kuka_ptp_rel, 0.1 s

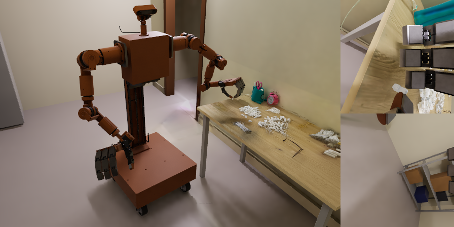R joints 109 -80 -140 -44 -98 93 150, 505 -447 17, 58 15 -80, -16 98 6, 114, tips -129 -30 147, -226 -162 111, -205 -196 107, -176 -221 95. L joints -85 -33 8 60 69 -122 -2, 238 735 40, 28 -8 -96, 49 87 7, 13, tips -134 68 121, -117 89 117, -85 107 115, -63 131 104. Torso joints 584. Base. Camera 1587 -909 987, -71 52 -47, 58 81 0

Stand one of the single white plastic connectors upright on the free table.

L: PTP_REL {A1 0.24, A2 -0.73, A3 -0.24, A4 -0.88, A5 0.00, A6 0.10, A7 -0.14}
L: GRIP(12.0)
